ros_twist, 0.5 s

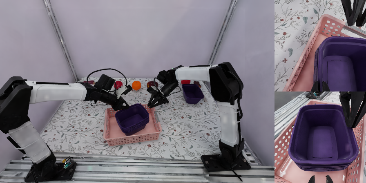R 265 -76 133, -40 75 -53, 89 46 -2, 13. L 273 55 128, 19 -70 -69, -88 -43 20, 5. Camera -225 11 638, 78 -3 -63, -5 -100 -2

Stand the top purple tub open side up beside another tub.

right_twist: {linear: {x: 0.000, y: 0.000, z: -0.001}, angular: {x: -0.01, y: 0.00, z: 0.00}}
right_gripper: {position: 0.012}
left_twist: {linear: {x: -0.003, y: 0.001, z: 0.000}, angular: {x: -0.01, y: -0.01, z: 0.01}}
left_gripper: {position: 0.000}
